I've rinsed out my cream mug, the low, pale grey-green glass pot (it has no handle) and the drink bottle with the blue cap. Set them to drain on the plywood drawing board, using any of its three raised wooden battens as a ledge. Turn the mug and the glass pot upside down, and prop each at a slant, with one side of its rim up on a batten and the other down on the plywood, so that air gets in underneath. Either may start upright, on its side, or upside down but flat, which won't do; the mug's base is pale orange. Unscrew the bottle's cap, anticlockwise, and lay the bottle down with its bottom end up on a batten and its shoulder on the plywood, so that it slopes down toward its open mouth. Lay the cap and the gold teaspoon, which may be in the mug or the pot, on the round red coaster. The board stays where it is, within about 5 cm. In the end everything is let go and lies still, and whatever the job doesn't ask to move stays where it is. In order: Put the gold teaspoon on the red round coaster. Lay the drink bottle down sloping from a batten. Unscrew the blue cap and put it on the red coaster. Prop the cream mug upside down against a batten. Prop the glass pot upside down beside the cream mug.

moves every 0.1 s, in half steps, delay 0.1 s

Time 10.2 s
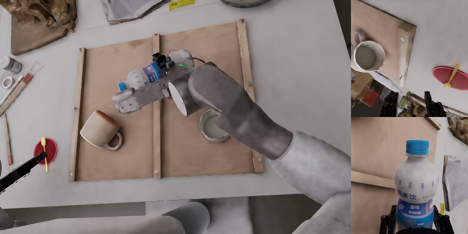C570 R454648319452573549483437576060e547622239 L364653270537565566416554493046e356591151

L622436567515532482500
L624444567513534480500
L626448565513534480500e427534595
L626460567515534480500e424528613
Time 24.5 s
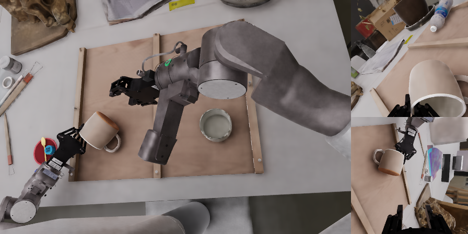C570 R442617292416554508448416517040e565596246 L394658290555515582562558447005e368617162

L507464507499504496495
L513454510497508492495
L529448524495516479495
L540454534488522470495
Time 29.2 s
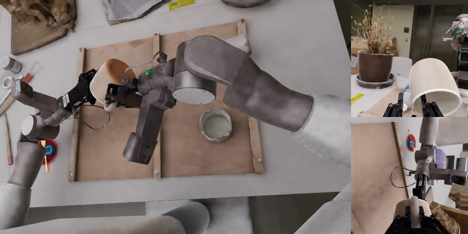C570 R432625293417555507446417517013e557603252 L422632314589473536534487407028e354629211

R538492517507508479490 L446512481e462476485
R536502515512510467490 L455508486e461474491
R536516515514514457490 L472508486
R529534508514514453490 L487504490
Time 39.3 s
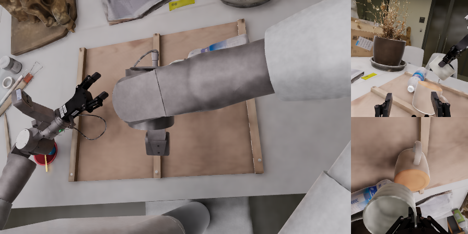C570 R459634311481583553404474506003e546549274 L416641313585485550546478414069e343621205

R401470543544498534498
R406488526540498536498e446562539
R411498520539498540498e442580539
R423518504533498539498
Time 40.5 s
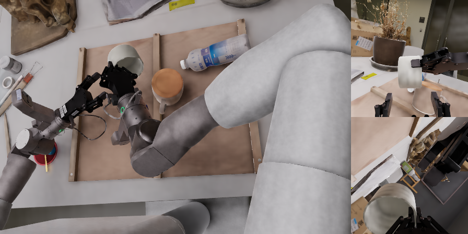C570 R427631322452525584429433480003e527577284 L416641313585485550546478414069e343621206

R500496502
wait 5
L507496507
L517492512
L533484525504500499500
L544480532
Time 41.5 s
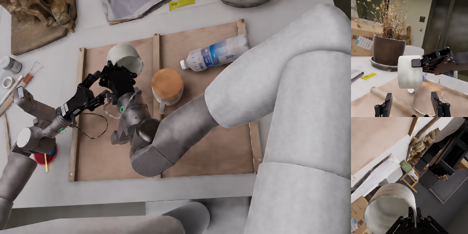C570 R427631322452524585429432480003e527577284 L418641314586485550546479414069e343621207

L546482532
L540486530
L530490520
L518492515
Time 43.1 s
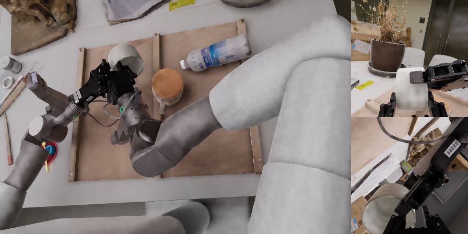C570 R427631322453524585430432480028e529581282 L428638321585484550546479414053e348625213

R520494472e533528480 L487502520
R530492460e546536474 L484502528502500500490
R553510467490506497500 L493494519511502510490
R567520481484508496500 L503484508518506515490
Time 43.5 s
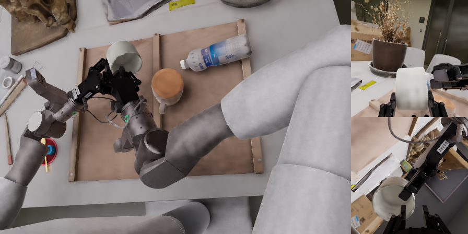C570 R431630316453525584429432481028e535584279 L427638324586485549546481413053e349625215

R592536506474514497500e595520440 L517472482529510524490
R610550523466516495500e609518422 L527464467538514531490
R628556527460520501500 L534464454544516532490
R632554524457520502500 L535468452546516532490
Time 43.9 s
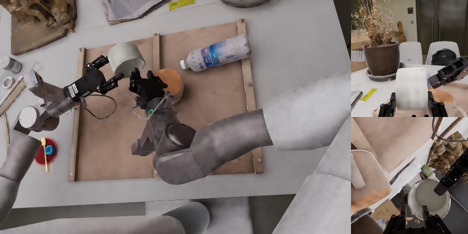C570 R449639316460544580427431502028e551585269 L431634320592491539540509409053e346623217

R633548514455520508500 L533476448544518532490
R634542506452520514500 L531478450544520530490
R629532499453520522500e577472379 L531486450547520528490e494494497
R627522499454522526500e560470383 L531490448547520528490e497498496
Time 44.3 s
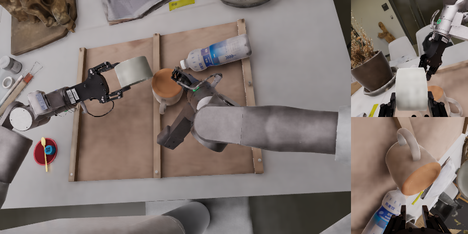C570 R475650316463570562439432541028e570578247 L438630309597505524518550416053e342619218

R621508498458522531500 L529496447545520526490
R613494499461522533500 L528502445547520526490
R610474509467524538500 L526512443547522526490
R607458516472524541500 L526516439545524524490
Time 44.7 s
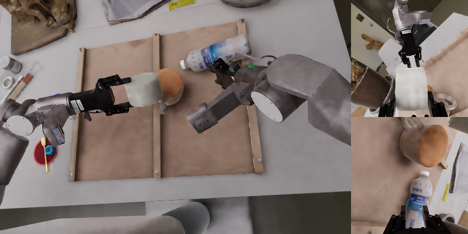C570 R492650314452575546463435567028e577573231 L443632299597517515497574433053e341619217

R604448524481524538500 L524526441543524524490
R598446525485522534500 L524534439543524524490
R572456518493514523500 L523542436543526522490
R555470511496508512500 L523546432543526522490
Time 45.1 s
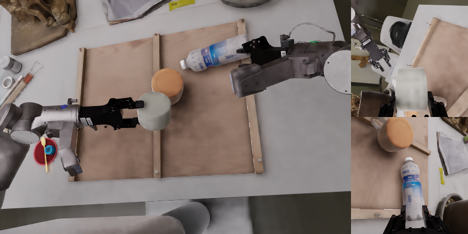C570 R508640318439565544495440580028e579568221 L448639287594533506471589464053e342620215

R528488500 L518556440538524519490
R516496498 L517558446534522517490
R509500495503496496500 L511558465521514511490
R507500493503496496500 L509550477512508504490
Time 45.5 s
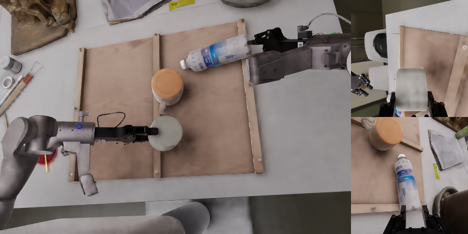C570 R512637320437563546501442581028e579568219 L451651276589546501454589494053e345623211

R507502493503496496500 L503540492
R507502493503496496500 L501526496e485488510
R505502495 L500510502e478482517
R504502497 L496508499
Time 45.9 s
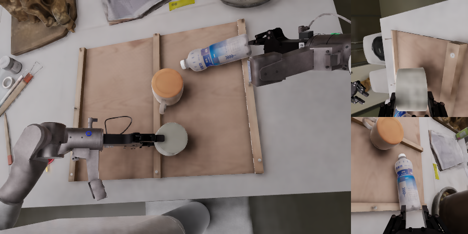C570 R513637319437563546500441581028e579567218 L452658275589546501454589498053e347624209

R502502498
hold
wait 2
L498504500
L498508500
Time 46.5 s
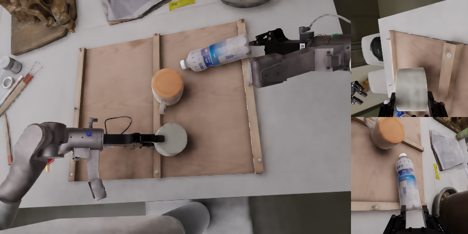C570 R513637319437563545499441581028e579567218 L452658275588547501453588499053e345623210

L498510500
L498510498e484486514
L500510498e480482517
L496514497
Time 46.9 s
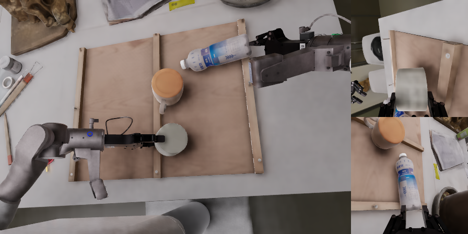C570 R513637319437563545499441581028e579567218 L452660275589546501454589498053e344622211

L498510500
L498510500
L498512500
L498512500e493492509
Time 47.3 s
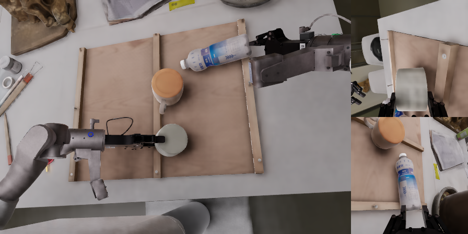C570 R513637319437563546499441580028e579567218 L452661275589546501454589499053e343621212

L500500500500500500490
L500500500
hold
hold
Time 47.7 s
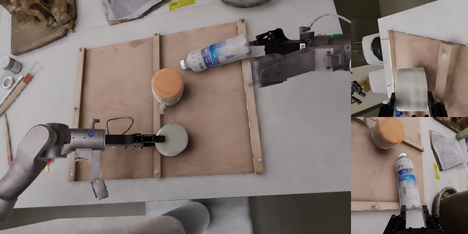C570 R513637319437563546499441580028e579567218 L452661275589546501454589499053e342620213

hold
L500502500500500500514
L500502500500500500512
L500502500500500500510
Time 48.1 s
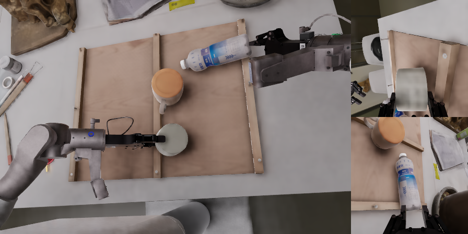C570 R513637319437563546499441580028e579567218 L452661275589546501454589499058e342620213

hold
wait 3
L498500498
L494500499
L484500500
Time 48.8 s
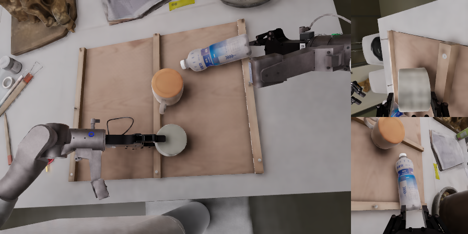C570 R513637319437563546499441580028e579567218 L452661275589545501455589499064e342620213

L476500501
L467498502e472472500
L464496501e467466502
L448484499
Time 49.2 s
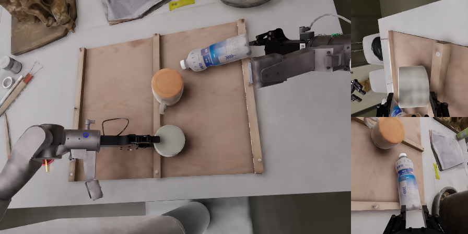C570 R513637319437563546499441580028e579567218 L447661274589545501455589498064e338616213

L436472497
L423466500502500502506
L417462501502500502506
L433468501500500502505
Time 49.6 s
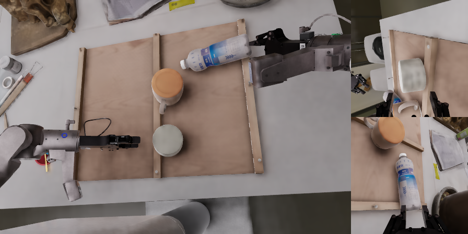C570 R513637319437563546499441580028e579567218 L435655274589545501455589499067e331607211

L453478502
L478488499e482466502
L492496499e489478505
hold
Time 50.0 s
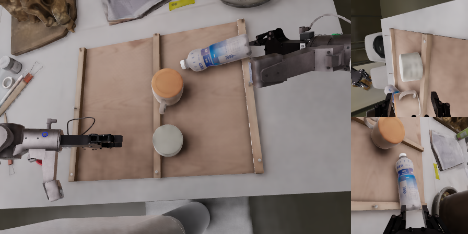C570 R513637319437563546499441580028e579567218 L427651274589546501454589498069e326599210

hold
hold
hold
hold
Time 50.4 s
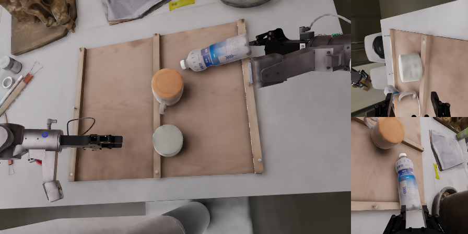C570 R513637319437563546499441580028e579567218 L427651274589546501454589498069e326598210

hold
hold
hold
hold
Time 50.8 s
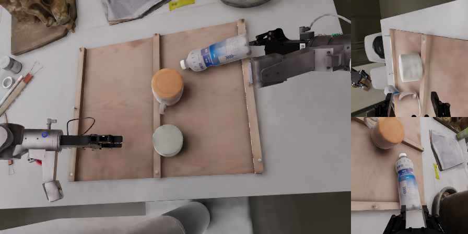C570 R513637319437563546499441580028e579567218 L427651274589546501454589498069e326598210

hold
hold
hold
hold
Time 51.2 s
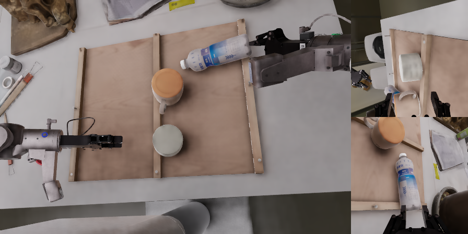C570 R513637319437563546499441580028e579567218 L427651274589546501454589498069e326598210

hold
hold
hold
hold
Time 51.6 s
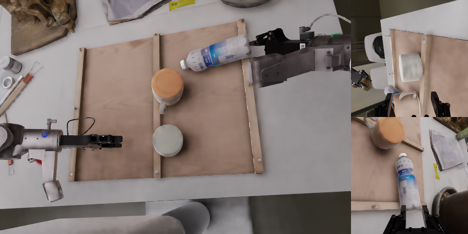C570 R513637319437563546499441580028e579567218 L427651274589546501454589498069e326598210

done
